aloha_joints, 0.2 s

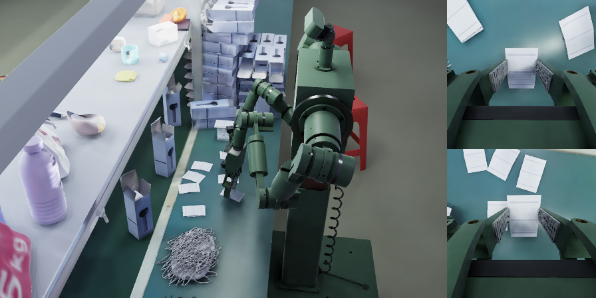R joints 114 -97 36 115 4 -119 -133, 342 -189 73, 33 9 -94, 19 -98 -3, 51. L joints -103 -118 164 -90 2 117 -58, 307 18 45, 13 -3 -99, -29 -96 -1, 51. Camera 118 1552 1304, 11 -82 -56, -99 -14 0
[-1.804, -2.064, 2.857, -1.574, 0.031, 2.042, -1.020, 0.60, 1.998, -1.690, 0.624, 2.008, 0.064, -2.080, -2.324, 0.60]

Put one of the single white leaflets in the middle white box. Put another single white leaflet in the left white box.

[-1.804, -2.064, 2.857, -1.574, 0.031, 2.042, -1.020, 0.53, 2.091, -1.644, 0.623, 2.002, 0.005, -1.886, -2.426, 0.54]
